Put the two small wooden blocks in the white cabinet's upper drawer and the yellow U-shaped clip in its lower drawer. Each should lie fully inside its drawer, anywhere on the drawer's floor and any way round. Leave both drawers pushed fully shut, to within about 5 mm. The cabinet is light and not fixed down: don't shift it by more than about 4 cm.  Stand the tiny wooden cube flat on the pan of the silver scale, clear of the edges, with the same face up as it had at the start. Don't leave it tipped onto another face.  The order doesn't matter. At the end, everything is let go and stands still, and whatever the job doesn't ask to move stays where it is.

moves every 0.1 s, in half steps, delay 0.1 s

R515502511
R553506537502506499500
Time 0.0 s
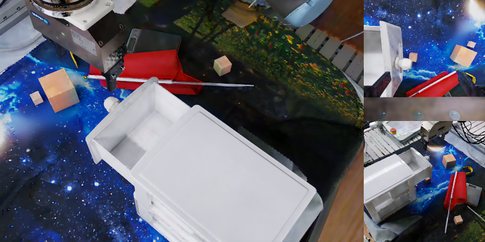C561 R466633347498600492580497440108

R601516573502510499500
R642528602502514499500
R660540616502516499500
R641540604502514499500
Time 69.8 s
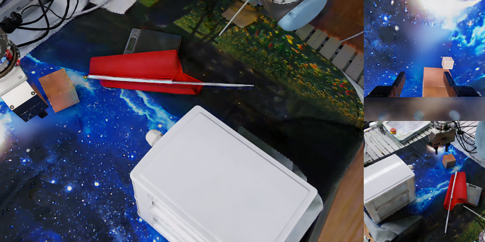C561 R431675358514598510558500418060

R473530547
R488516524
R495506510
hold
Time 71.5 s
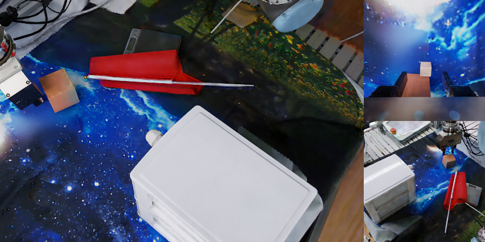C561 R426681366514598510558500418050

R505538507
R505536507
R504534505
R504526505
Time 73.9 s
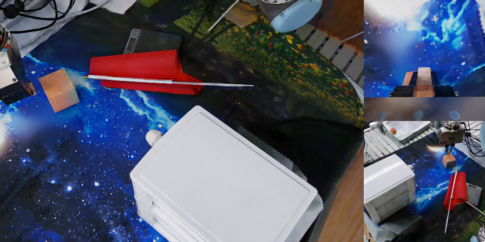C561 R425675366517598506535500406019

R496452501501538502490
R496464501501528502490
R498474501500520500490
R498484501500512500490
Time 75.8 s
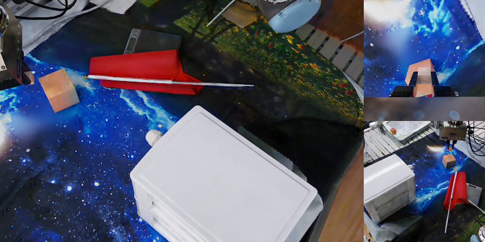C561 R428668369517598503517500401019

R682484633500508500490
R715500647500508500490
R673506616500506500490
R688524614500508500490
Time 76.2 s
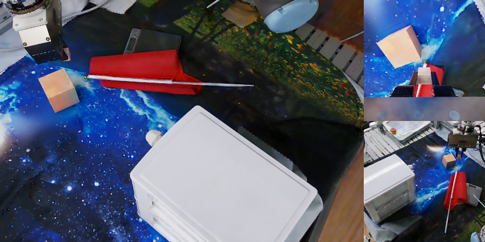C561 R448665384517598502515500401019

R694540610500508500490
R705556610500508500490
R702566602500508500490
R679568587
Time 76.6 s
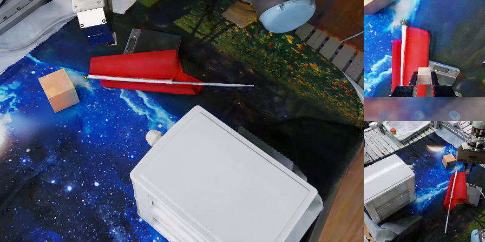C561 R471668397517598502511500401019

R638558565
R591542542
R554526524
R528516513
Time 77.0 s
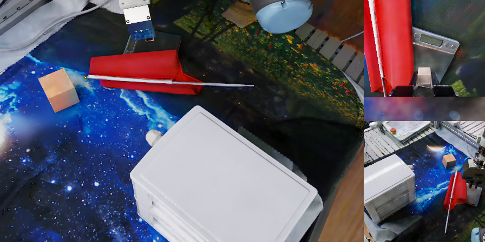C561 R489675406517599501510500400019

R513508506
R506506504
R503504501
hold
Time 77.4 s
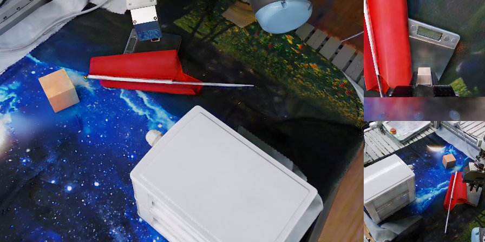C561 R491676407517599501509500400019

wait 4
R500506500
R500514500
R500522500
R500526500
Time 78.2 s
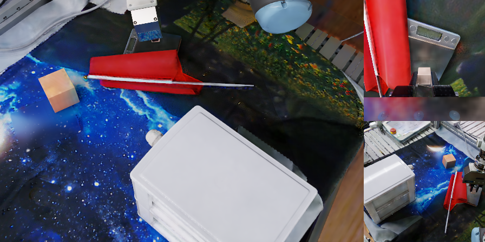C561 R491677407517599501509500400019

R500526500
R500526500
R500520500
R500516500
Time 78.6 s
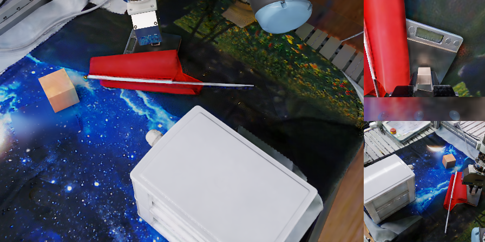C561 R491680407517599501509500400019

R500512500500500500518
R500508500500500500518
R500504500500500500515
hold
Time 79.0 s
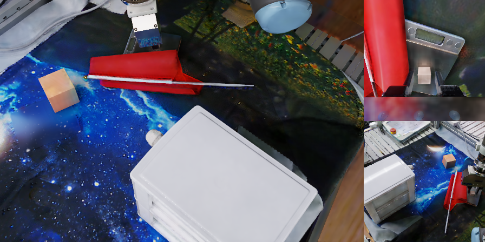C561 R491682407517599501509500400034

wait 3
R500488500
R500476500
R500466500
R500456500
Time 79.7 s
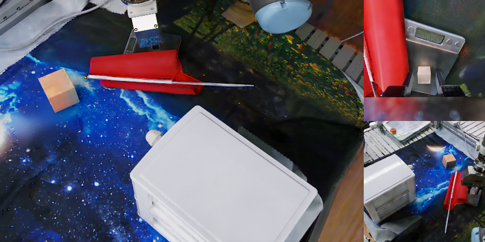C561 R491681407518598502509500400035

R500452500
R500450500
R498448501
R498448501
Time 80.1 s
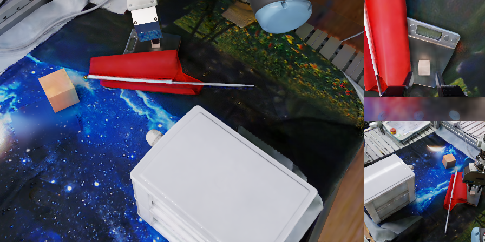C561 R492676407518598502509500400035

R498448501
R498448501
R498448501
R498448501
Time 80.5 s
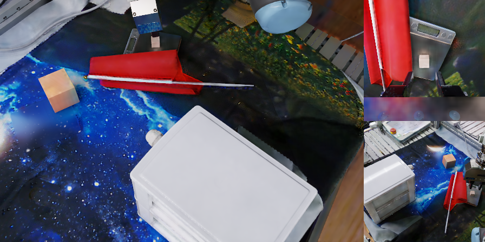C561 R491670407518598502509500400035

R499458498
R499470498
R499482498
R500490500
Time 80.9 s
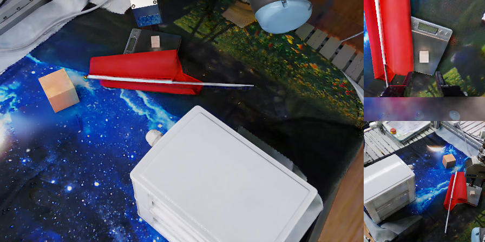C561 R491666407518598502509500400035

R500494500
R500496500
hold
hold
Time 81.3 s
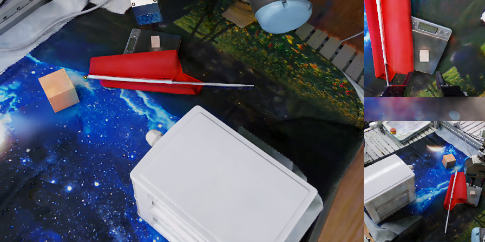C561 R491665407517598501509500400035

hold
hold
hold
hold
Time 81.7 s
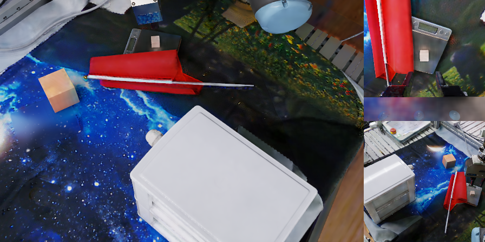C561 R491664407517599501509500400035

hold
hold
hold
hold
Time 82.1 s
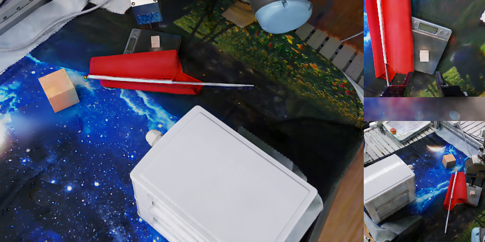C561 R491664407517599501509500400035

hold
hold
hold
hold
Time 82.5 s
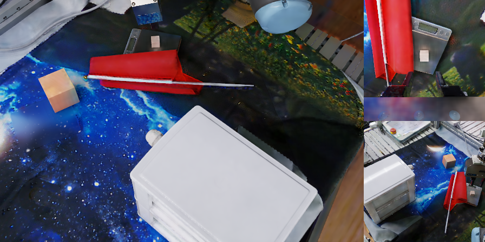C561 R491665407517599501509500400035

done
